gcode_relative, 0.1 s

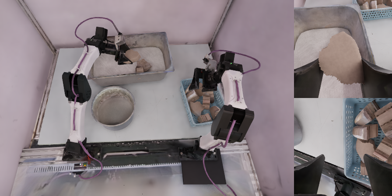R 306 -302 181, 36 43 -83, 13 -90 -41, 83. L 507 55 198, 2 -96 -26, -100 -2 0, 66. Camera -158 -29 966, 46 -1 -89, -1 -100 1

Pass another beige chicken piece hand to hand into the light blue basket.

T1 G91 G1 X10.0 Y7.7 Z2.9 A2.3 B0.2 C0.0 S84.0
T2 G91 G1 X1.5 Y-5.7 Z5.2 A-0.6 B0.2 C0.4 S55.3
